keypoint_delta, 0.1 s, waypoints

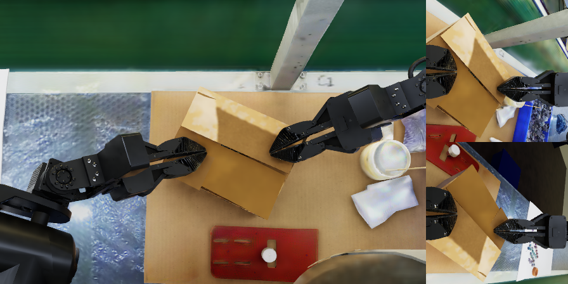R 92 740 87, -76 59 -26, -33 0 95, 0. L -33 743 85, 75 61 24, 31 0 -95, 0. Camera 891, -2 99 14, 100 2 0

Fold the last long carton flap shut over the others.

R506491500506501487497501513 L493491500506499487497499513
